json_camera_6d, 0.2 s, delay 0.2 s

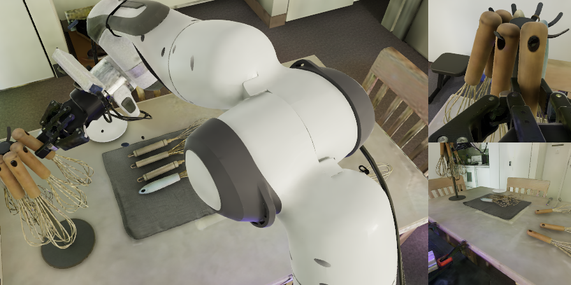R -351 11 761, -70 71 -13, -66 -55 51, 24. Camera 958, 0 -63 -77
{"arm": {"position": [-0.351, 0.011, 0.761], "rotation": [-0.289, -0.441, -0.850, -0.657, -0.555, 0.511], "gripper": 0.024}}

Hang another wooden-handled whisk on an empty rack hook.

{"arm": {"position": [-0.336, 0.028, 0.746], "rotation": [-0.363, -0.499, -0.787, -0.387, -0.688, 0.614], "gripper": 0.000}}
